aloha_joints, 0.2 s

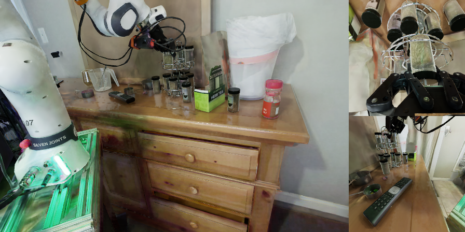R joints 12 -11 20 -152 10 182 -4, 487 285 208, 56 32 -76, -47 88 2, 43. Camera 209 -593 341, 26 86 -45, 94 -33 -9
[0.216, -0.191, 0.354, -2.659, 0.174, 3.169, -0.066, 0.50]

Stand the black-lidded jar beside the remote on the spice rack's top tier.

[0.182, -0.189, 0.380, -2.670, 0.158, 3.185, -0.055, 0.05]
